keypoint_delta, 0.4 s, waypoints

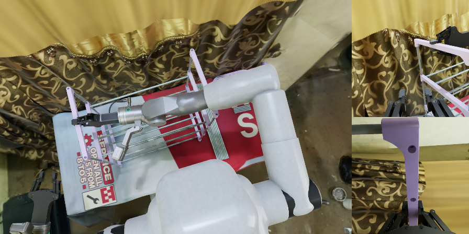R -315 739 164, -99 0 -13, 0 -100 -1, 13. L -396 768 2, 9 -6 99, 99 8 -8, 30. Camera 1231, 0 97 24, 100 0 0

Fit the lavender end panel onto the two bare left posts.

R500501500501518500500482500 L500499500504501500495500500
